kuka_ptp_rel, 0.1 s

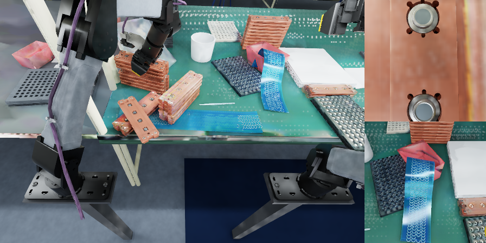R joints -18 52 65 -47 -14 -9, 274 -356 324, 84 -2 -54, -2 -100 0, 93. L joints -27 133 116 -76 -30 -99, 427 180 93, 18 46 -87, 94 -34 1, 60. Camera -178 43 498, 64 -3 -77, -1 -100 3

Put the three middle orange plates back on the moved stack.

L: PTP_REL {A1 -0.04, A2 0.08, A3 -0.26, A4 0.22, A5 -0.15, A6 0.15}
L: GRIP(19.4)
